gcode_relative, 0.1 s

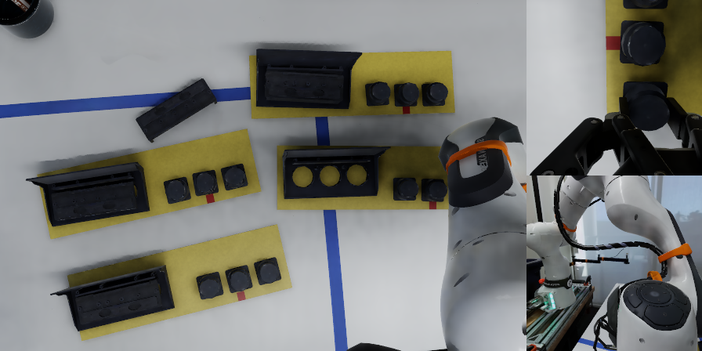R 437 -365 50, 2 -1 -100, 99 -11 2, 41. Camera 458 72 966, 5 -7 -100, -11 -99 6

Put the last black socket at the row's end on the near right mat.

G91 G1 X0.0 Y1.2 Z-1.9 A0.0 B0.0 C0.0 S1.3
